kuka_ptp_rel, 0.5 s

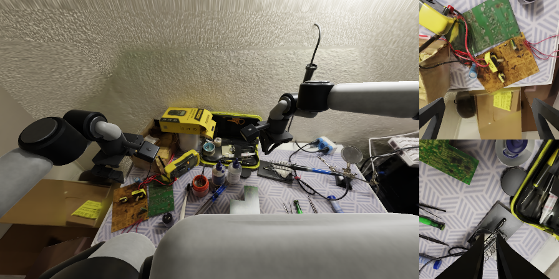R joints -67 57 -74 -118 -1 32 -73, 414 -133 169, -15 7 -99, 95 30 -12, 12. L joints 59 83 93 -147 12 17 -100, 331 299 199, 1 1 -100, -98 19 -1, 90. Torso joints 667. Base. Camera 63 64 592, 69 0 -72, -1 -100 0

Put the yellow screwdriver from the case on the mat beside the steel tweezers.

R: PTP_REL {A1 1.94, A2 -13.40, A3 6.00, A4 11.48, A5 3.40, A6 14.60, A7 -2.07}
R: GRIP(12.5)
L: GRIP(89.3)
